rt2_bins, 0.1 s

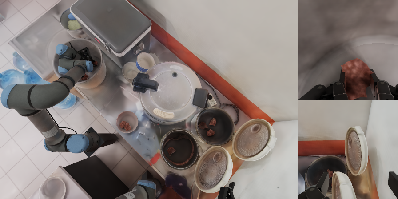R 466 -377 569, 85 -2 -53, -1 -100 2, 87. L 442 760 28, 36 -23 -90, -43 -90 5, 36. Camera 365 30 1225, 15 15 -98, 71 -70 0

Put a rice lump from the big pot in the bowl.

0 128 128 128 128 128 128 1 128 128 130 128 128 127 149
